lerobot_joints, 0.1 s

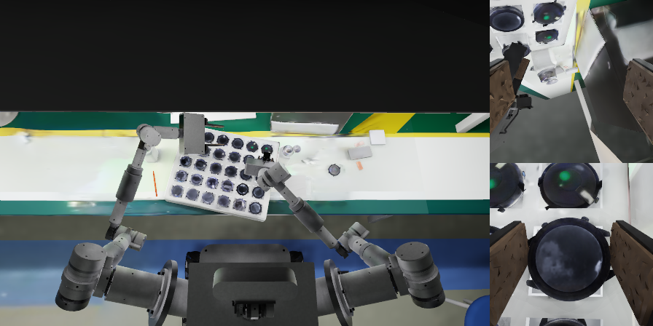R joints 128 -115 -109 -87 -17 92 52, 465 -77 86, 57 -10 -82, -18 -98 -1, 47. L joints 55 105 -91 -88 -54 77 -111, 529 107 195, 19 -82 -54, 95 1 31, 64. Camera 13 31 1369, 32 -2 -95, 0 -100 2
{"right_j1.pos": 127.6, "right_j2.pos": -114.9, "right_j3.pos": -108.5, "right_j4.pos": -86.6, "right_j5.pos": -17.2, "right_j6.pos": 92.3, "right_j7.pos": 51.6, "right_grip.pos": 60, "left_j1.pos": 54.9, "left_j2.pos": 105.1, "left_j3.pos": -91.4, "left_j4.pos": -88.2, "left_j5.pos": -54.5, "left_j6.pos": 76.6, "left_j7.pos": -111.0, "left_grip.pos": 82}

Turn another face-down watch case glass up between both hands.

{"right_j1.pos": 127.4, "right_j2.pos": -114.9, "right_j3.pos": -108.6, "right_j4.pos": -86.6, "right_j5.pos": -17.2, "right_j6.pos": 92.0, "right_j7.pos": 51.7, "right_grip.pos": 45, "left_j1.pos": 54.9, "left_j2.pos": 105.1, "left_j3.pos": -91.4, "left_j4.pos": -88.2, "left_j5.pos": -54.5, "left_j6.pos": 76.6, "left_j7.pos": -111.0, "left_grip.pos": 83}
